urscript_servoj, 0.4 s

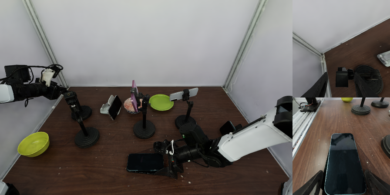R joints 50 104 34 30 -31 -23, 184 -44 24, 2 83 -56, 100 -3 -1, 85. L joints 12 97 64 3 23 32, 493 442 177, 86 -21 -47, -38 -88 -29, 53. Camera -88 6 583, 77 0 -63, 0 -100 0
servoj([0.8777, 1.8235, 0.6014, 0.5161, -0.5473, -0.4019]) # right
rq_move(25) # right
servoj([0.2117, 1.7011, 1.1144, 0.0525, 0.4023, 0.5619]) # left
rq_move(111) # left

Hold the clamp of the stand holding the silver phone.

servoj([0.8310, 1.5640, 0.6714, 0.1721, -0.5882, -0.4648]) # right
rq_move(23) # right
servoj([0.2581, 1.5745, 1.0462, -0.0296, 0.4442, 0.5898]) # left
rq_move(108) # left
